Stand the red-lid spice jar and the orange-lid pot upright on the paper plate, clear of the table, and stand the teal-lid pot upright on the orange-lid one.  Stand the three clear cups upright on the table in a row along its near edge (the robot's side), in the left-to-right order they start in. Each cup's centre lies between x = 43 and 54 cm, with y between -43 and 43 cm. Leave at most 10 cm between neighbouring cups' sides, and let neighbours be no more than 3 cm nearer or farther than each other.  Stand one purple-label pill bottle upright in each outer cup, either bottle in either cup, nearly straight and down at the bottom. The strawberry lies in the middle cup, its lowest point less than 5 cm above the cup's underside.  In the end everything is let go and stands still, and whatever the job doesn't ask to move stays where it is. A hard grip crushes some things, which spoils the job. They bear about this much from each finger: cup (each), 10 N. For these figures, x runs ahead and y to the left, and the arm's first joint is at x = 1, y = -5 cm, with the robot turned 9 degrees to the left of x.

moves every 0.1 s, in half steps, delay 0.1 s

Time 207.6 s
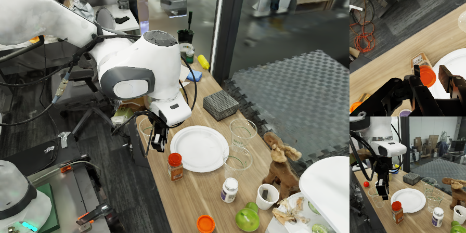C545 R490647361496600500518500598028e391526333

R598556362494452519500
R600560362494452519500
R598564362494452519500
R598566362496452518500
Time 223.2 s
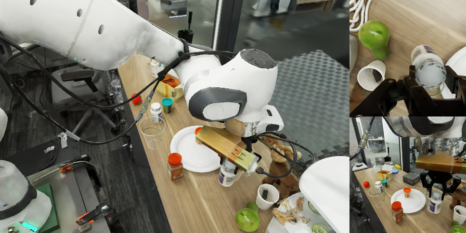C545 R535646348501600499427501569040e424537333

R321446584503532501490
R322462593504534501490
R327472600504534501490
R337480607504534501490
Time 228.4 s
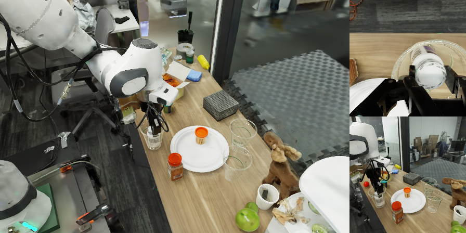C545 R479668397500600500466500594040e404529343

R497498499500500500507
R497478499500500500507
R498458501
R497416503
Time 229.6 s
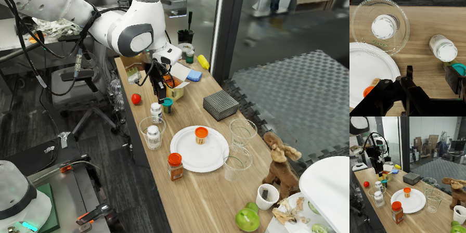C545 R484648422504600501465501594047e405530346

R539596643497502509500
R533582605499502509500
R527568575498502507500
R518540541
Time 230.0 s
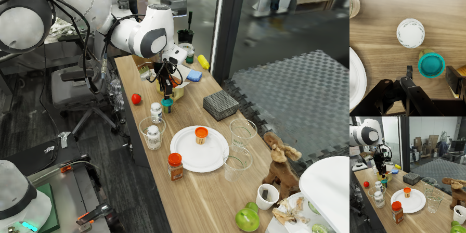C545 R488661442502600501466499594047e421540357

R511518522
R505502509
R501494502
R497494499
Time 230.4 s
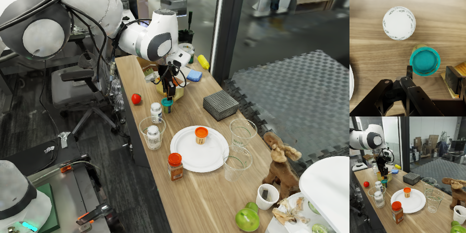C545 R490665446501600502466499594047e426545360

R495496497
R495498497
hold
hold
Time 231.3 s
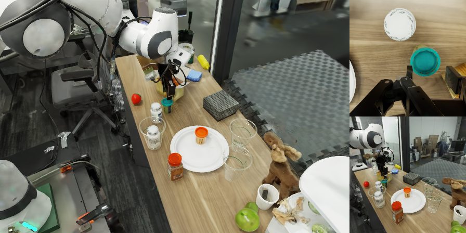C545 R490665446500600500466500594047e426545361

R498528501500500500529
R498550501500500500526
R501568502502500499517
R504568505503500497508
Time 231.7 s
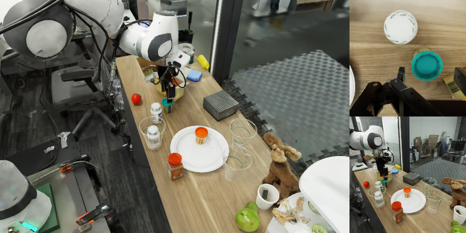C545 R489668445499600499466501594071e427546362

R504562507
R503540508
R503520508
R503506508
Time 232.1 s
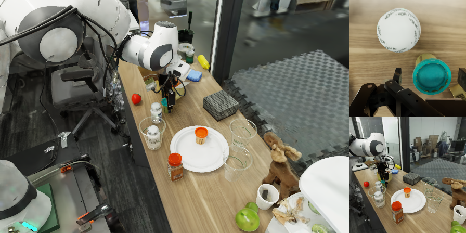C545 R489677445499600498466501594075e430549364

R504500507
hold
hold
R497502497
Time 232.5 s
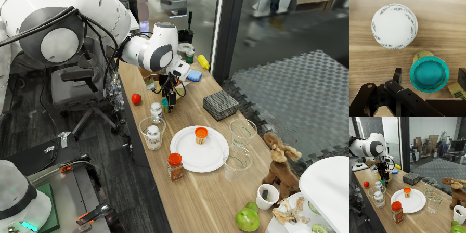C545 R490677446500600500466500594075e430550364

R496502495
R496500495
R499498496
R499496498
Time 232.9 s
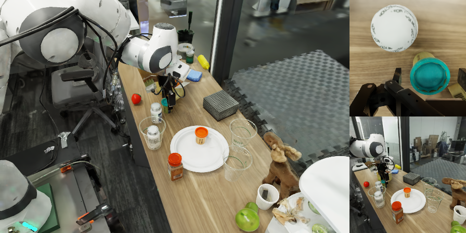C545 R490678446500600500466500594075e430550364

R499496498
R499496498
R499496498500500500460
R499496498500500500460
R499496498498500501460
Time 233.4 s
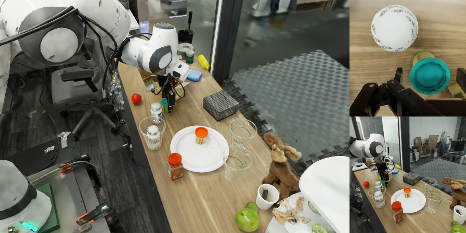C545 R490677446500600500466500594068e430550364

R499498498499500503460
R508486487499500503460
R515472476499502503460
R542450442499506503460
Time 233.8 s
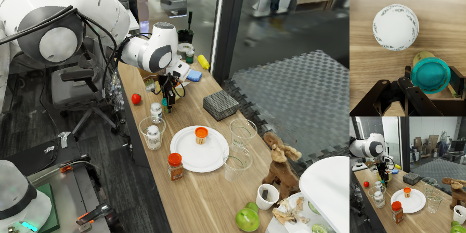C545 R490677445501600500467500594051e430549363

R562430412499508503460
R581420381499510504490
R588416365502510506490
R590420359502510506490
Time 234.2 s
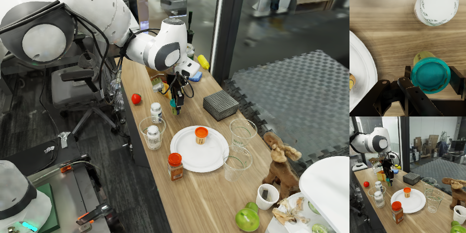C545 R502668433503600499473501596051e428545358

R588426359502510506490
R579438375503508508490
R569448391503508508490
R553464424503504508490
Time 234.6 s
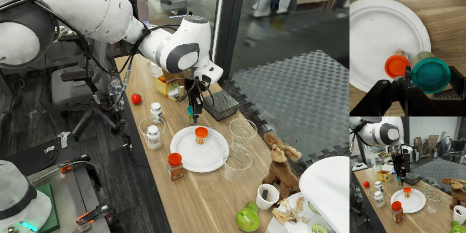C545 R517658410503600499481502598051e427541349

R540478449503502508490
R521488480504498507490
R508494499504496507490
R503496509504494507490
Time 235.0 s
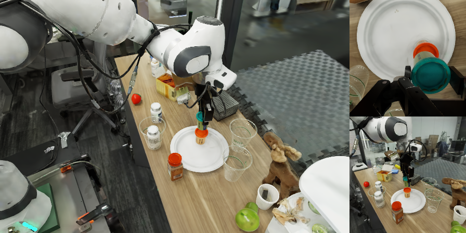C545 R523654400503600498485502599051e427540346

R501496510504494507490
R501496510504494507490
R501496510504494507490
R503498509504496507490
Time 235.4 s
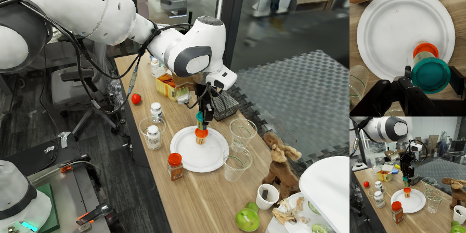C545 R523654401502600499485502599051e427540346

R504500507502496506490
R504504505
R504506505
R501506504
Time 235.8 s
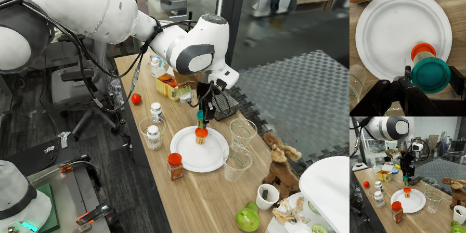C545 R523653401500600500483500598051e428541346

R501504502
hold
hold
hold
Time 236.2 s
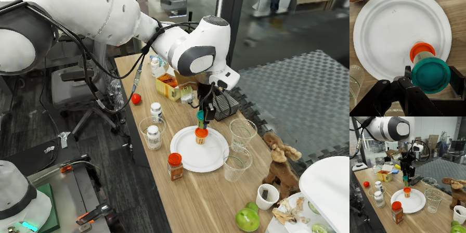C545 R524654402499600500482500598051e429542346

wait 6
R497518499
R498536501
R498552501
R501562502
R505550503
R509534501500502494490
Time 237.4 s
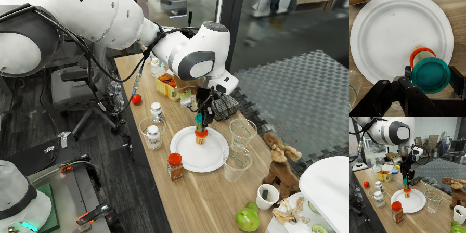C545 R522659402497600500482500598051e430543347

R511520501500502494490
R510510499499502492490
R510508499499502492490
R510508499499502492490
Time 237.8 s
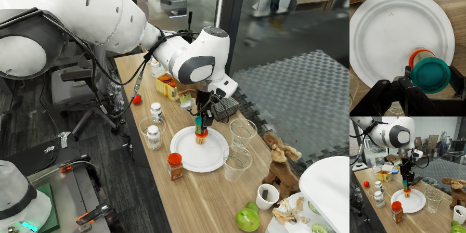C545 R522662402497600500482499598051e432544347

R505508496
R501506497
hold
hold
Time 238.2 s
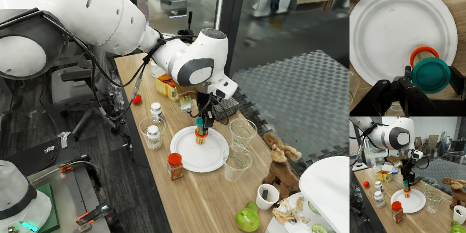C545 R524663402500600500483500598051e432544347

hold
hold
hold
hold
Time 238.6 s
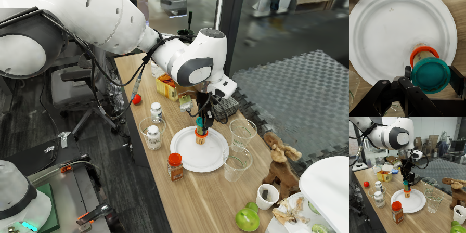C545 R524663402500600500483500599051e431544347

hold
hold
R500500500501500502516
R500500500501500502516
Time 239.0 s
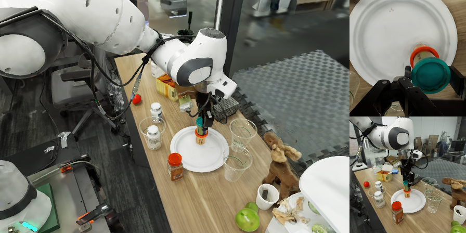C545 R524663402500600500483500599051e431544347

R500484500501500502516
R500466500501500502510
R506434485501506502500
R509406470501512502500
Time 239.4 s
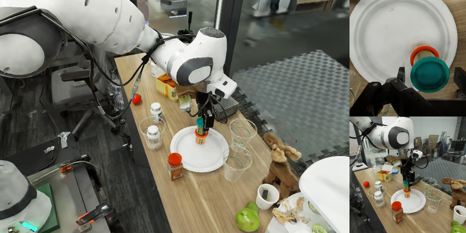C545 R524661402501600500483500599067e430543347

R523404429501532504500
R533414396502550506500
R543446368502562506500
R550476357504568505500
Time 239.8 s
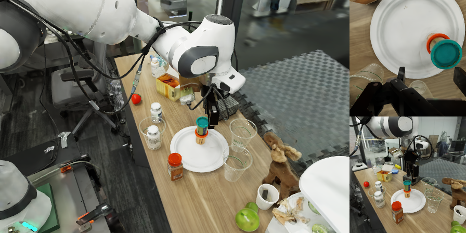C545 R528649391503600499500501600066e426539344

R548502360504570507500
R546518367506570506500
R543526389506562506500
R541532408506554504500
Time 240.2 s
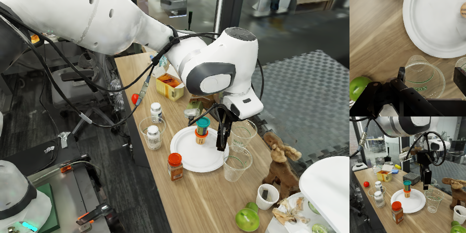C545 R536648366502600498534502594066e427539339

R537532439506540504500
R534530463507530502500
R528522491507518502500
R525512504506510500500
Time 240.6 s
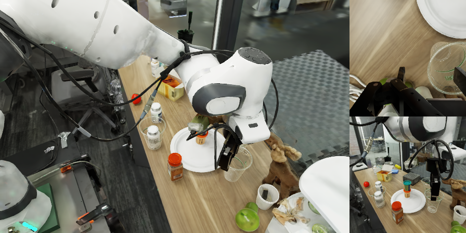C545 R538653354500600497553502585066e429540337

R521506512506506500500
R518502515506504500500
R517502513507502502500
R517502513507502502500
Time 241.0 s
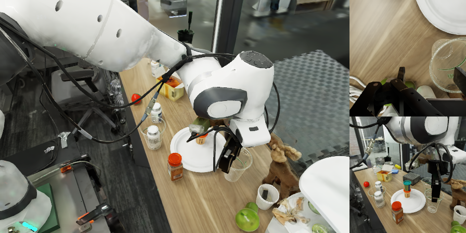C545 R539654353501600498555502583066e430541337

R514502510
R509502508
R501502504
hold
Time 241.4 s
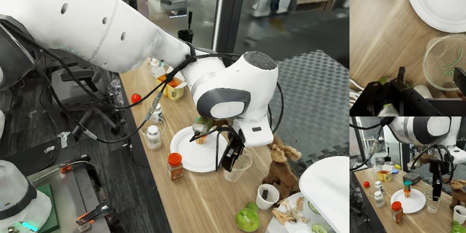C545 R542654355501600500557499582066e432542337

R493498498
R493496498
R495496497
R496498499
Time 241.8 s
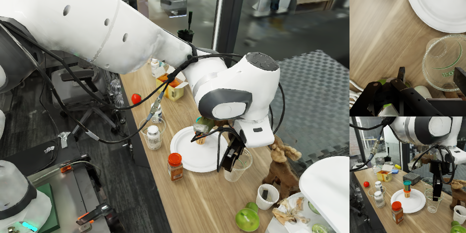C545 R542654355500600500557500582066e432543336

hold
hold
hold
hold
